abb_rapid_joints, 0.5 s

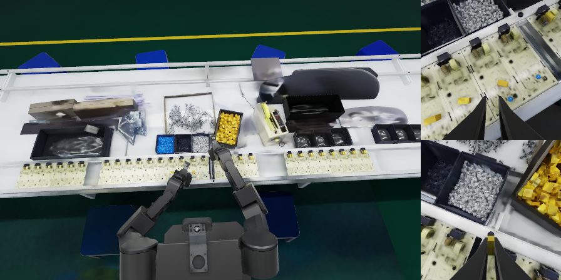R joints -30 9 28 -82 -23 -6 70, 540 -87 125, 51 25 -82, 36 -93 -6, 8. L joints 17 -22 -43 107 23 18 -64, 414 68 117, 57 -31 -76, -49 -87 -1, 15. Camera 37 -40 1329, 43 -2 -90, -6 -100 0
T_ROB_R: MoveAbsJ [-29.7,9.2,28.1,-82.3,-23.2,-6.1,69.8], vmax, fine, tool0;
T_ROB_R: g_MoveTo 7.6;
T_ROB_L: MoveAbsJ [17.0,-22.4,-43.5,107.2,23.2,18.0,-63.7], vmax, fine, tool0;
T_ROB_L: g_MoveTo 15.1;

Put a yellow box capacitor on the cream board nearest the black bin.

T_ROB_R: MoveAbsJ [-23.0,9.6,31.9,-92.4,-20.0,-6.3,71.3], vmax, fine, tool0;
T_ROB_R: g_MoveTo 0.0;
T_ROB_L: MoveAbsJ [12.5,-29.5,-36.8,110.6,27.1,19.1,-59.1], vmax, fine, tool0;
T_ROB_L: g_MoveTo 14.4;
